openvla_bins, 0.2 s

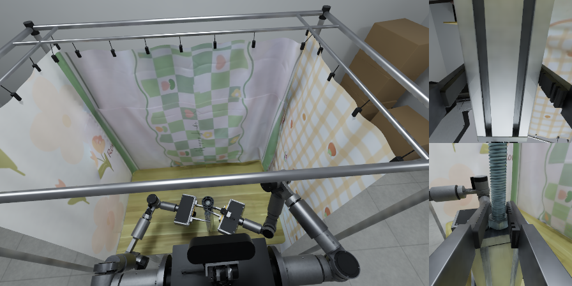R -37 326 977, -90 -24 36, 42 -71 56, 18. L -27 390 1050, 98 15 -14, 20 -77 61, 61. Camera 1294, -2 -62 -79

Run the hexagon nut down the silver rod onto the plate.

127 129 127 128 128 129 32 128 129 128 127 128 129 55
